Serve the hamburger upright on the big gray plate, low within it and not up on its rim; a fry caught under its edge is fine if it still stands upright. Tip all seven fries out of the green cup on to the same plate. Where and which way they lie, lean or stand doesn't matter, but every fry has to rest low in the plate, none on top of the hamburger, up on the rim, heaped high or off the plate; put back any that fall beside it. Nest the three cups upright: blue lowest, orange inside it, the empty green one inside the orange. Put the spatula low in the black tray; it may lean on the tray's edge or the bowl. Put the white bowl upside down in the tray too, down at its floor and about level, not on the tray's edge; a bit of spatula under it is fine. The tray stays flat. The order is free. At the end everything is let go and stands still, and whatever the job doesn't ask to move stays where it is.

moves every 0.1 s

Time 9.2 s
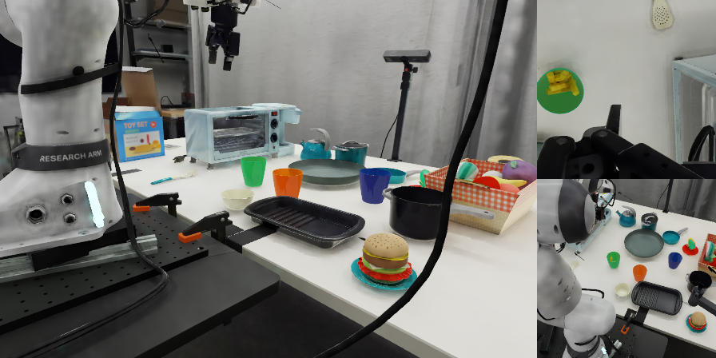C516 R465493504482597516443476579089e421394392

R493513500499499500460
R486526500497497500460
R480537501496496499460
R478543503495495499468
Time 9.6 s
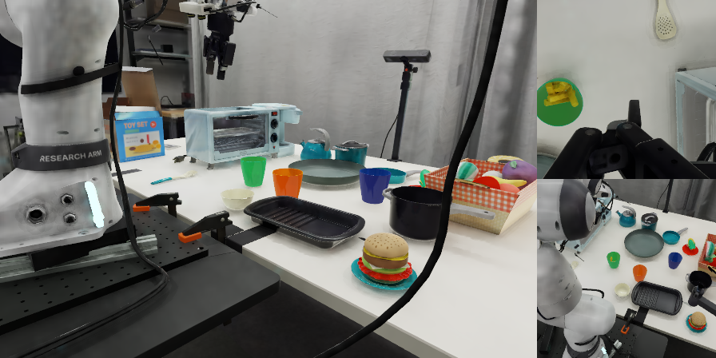C516 R462498503481597514442477578065e422394394

R478544503495495498477
R479544502495495498487
R480543502495496497500
R480543502495496497500
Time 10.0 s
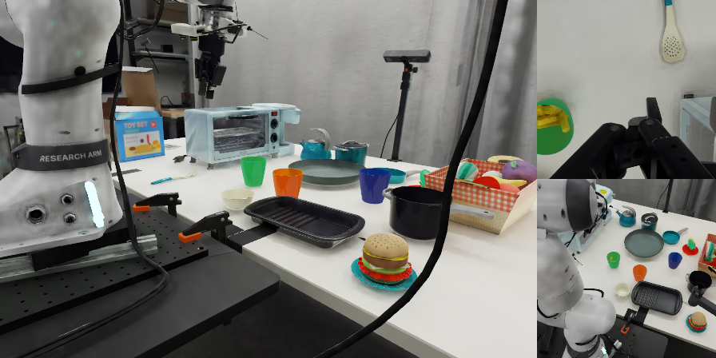C516 R453513504481598507437482575042e425395400

R480542502495496497500
R480542503495496498500
R480543503495497498500
R480543503495497498500
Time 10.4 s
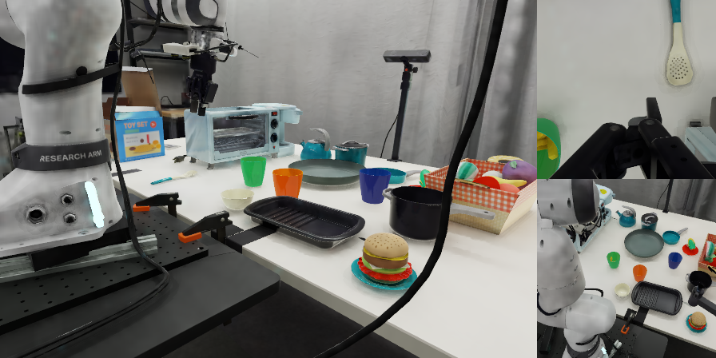C516 R447525503482598501433486573042e428397407

R479544503495497497500
R479543504495496497500
R479543504495496498500
R479543504495496498500
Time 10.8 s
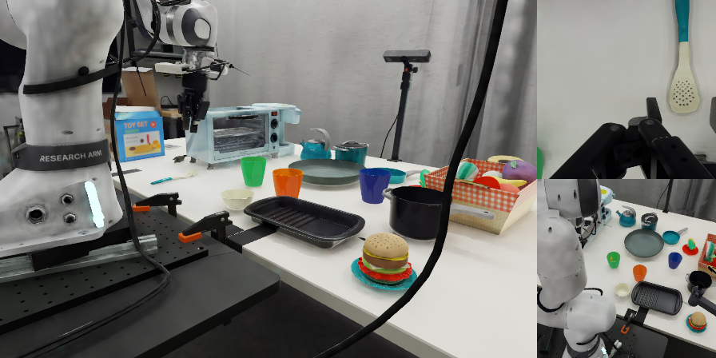C516 R440538503483598495429491570042e431400415

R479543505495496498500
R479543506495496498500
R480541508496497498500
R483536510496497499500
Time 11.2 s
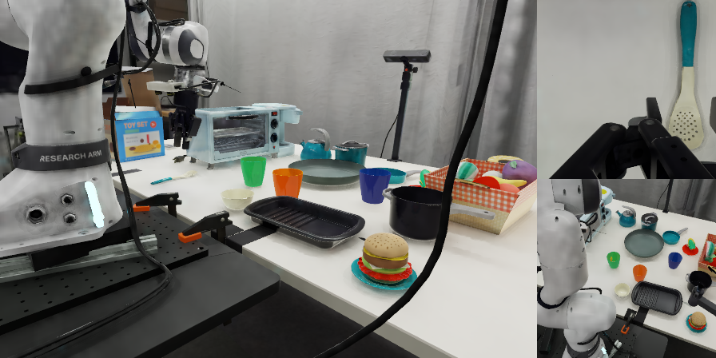C516 R433550502485598489426496567042e434404423

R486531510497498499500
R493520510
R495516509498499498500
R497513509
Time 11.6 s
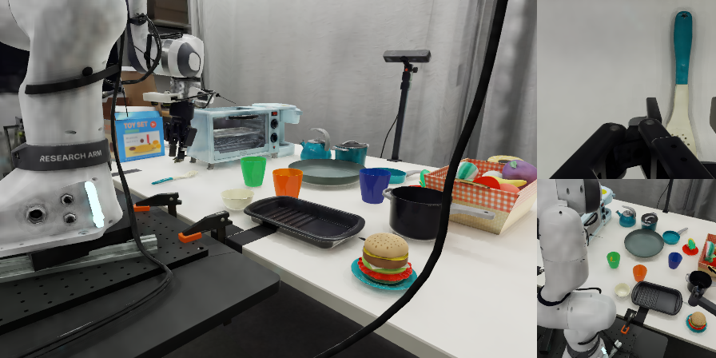C516 R429557502484598486424497565042e436408429

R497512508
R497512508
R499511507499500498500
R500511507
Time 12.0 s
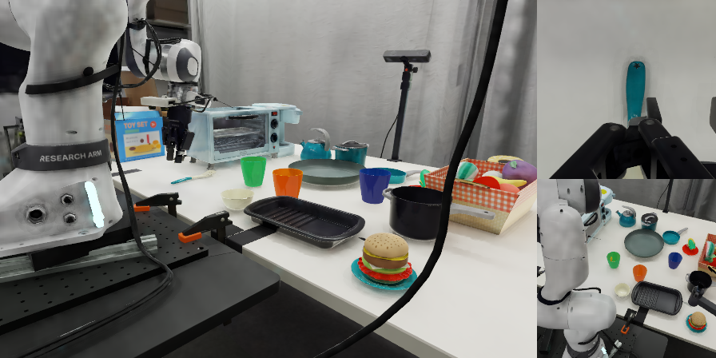C516 R427560503484598485424498565042e437410432

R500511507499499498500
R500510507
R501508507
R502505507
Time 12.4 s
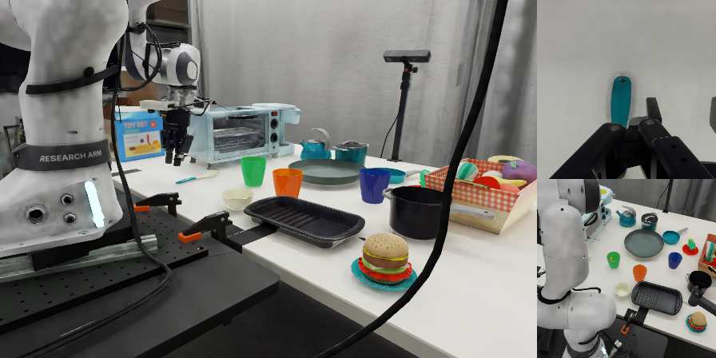C516 R426563503484598484423498564042e437411434

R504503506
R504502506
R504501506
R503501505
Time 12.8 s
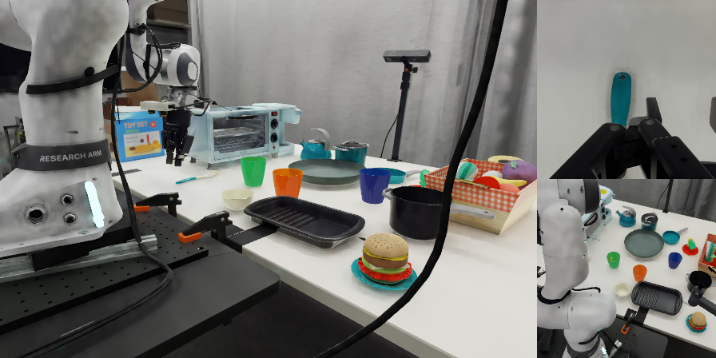C516 R427563504486598484423499564042e437412434

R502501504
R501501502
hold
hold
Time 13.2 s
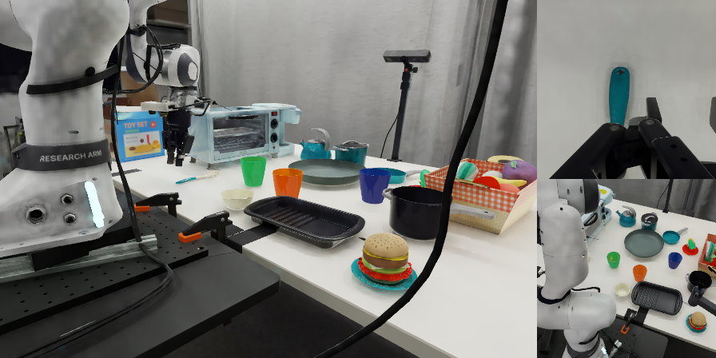C516 R427563505486598485423500564042e437412435

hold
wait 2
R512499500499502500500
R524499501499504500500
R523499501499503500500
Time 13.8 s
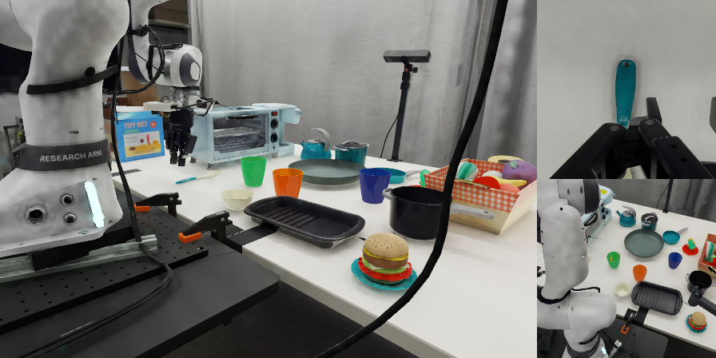C516 R430563505487598485425500566042e437413435

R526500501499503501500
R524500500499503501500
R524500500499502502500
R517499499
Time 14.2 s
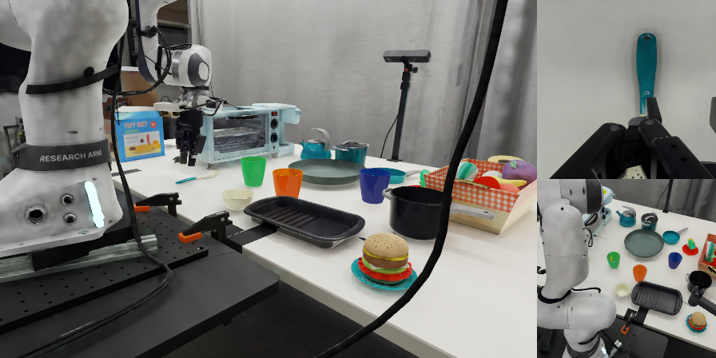C516 R438563506487598486428500569042e439413435

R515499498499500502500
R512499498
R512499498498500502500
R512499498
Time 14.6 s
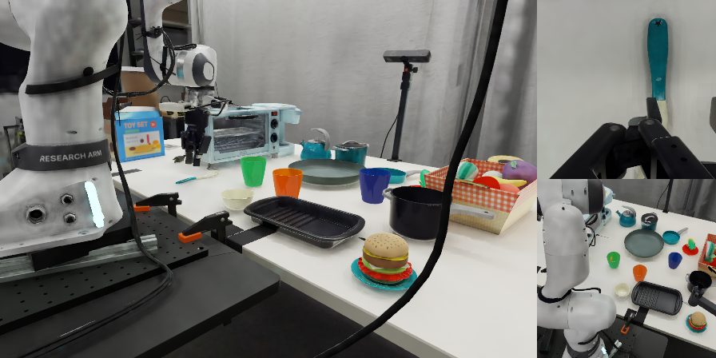C516 R441563506487598486430501571042e440413435

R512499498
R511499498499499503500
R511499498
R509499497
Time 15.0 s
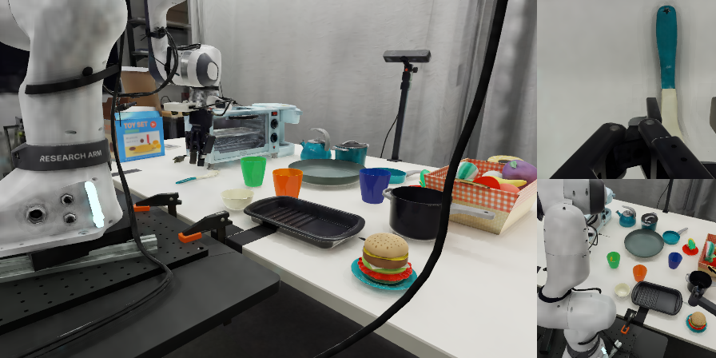C516 R444564507487598486430501572042e441414435

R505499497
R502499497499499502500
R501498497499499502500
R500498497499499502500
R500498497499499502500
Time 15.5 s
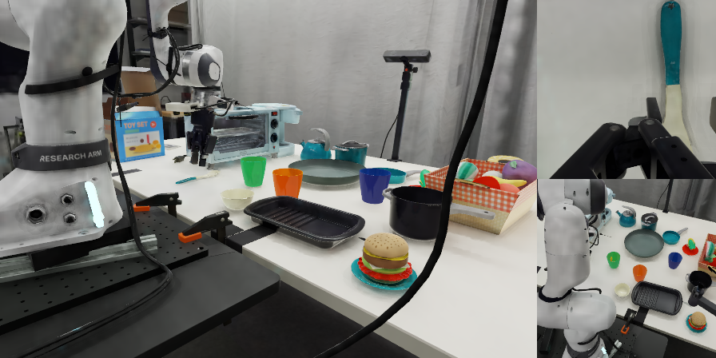C516 R445564507487598486431501572042e442414435

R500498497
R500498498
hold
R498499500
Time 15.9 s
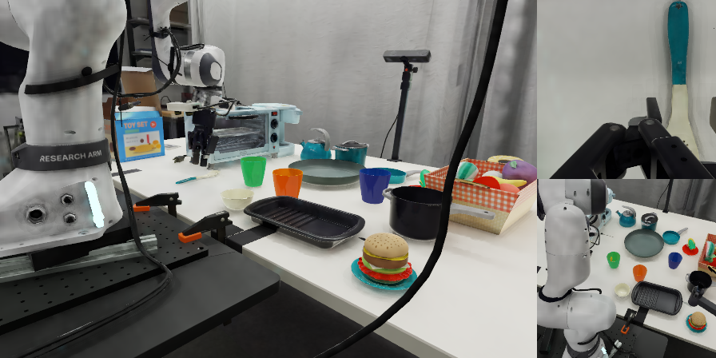C516 R446563506486598485430501571042e442414435

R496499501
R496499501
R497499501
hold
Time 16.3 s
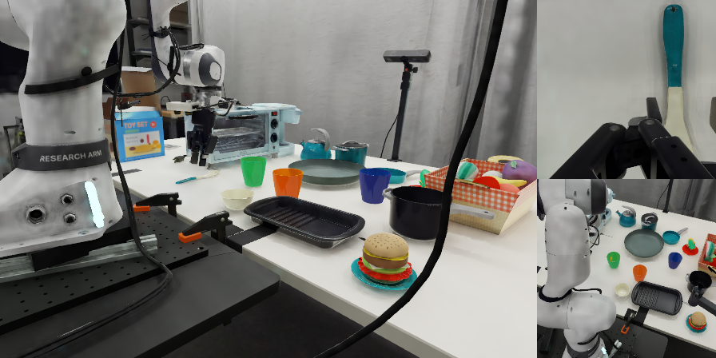C516 R445563506485598485430500571042e442414435

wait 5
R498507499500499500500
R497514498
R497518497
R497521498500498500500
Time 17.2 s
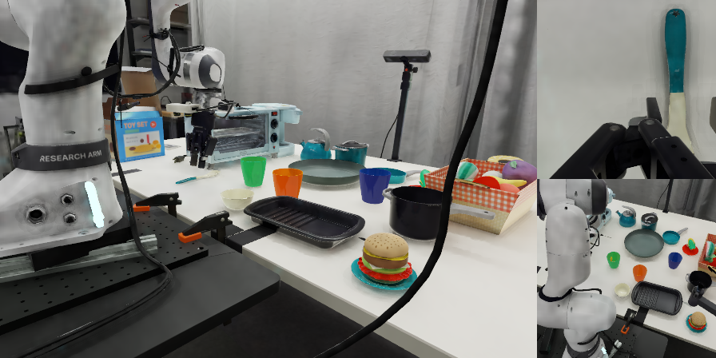C516 R445565505485598484430500571042e443415436

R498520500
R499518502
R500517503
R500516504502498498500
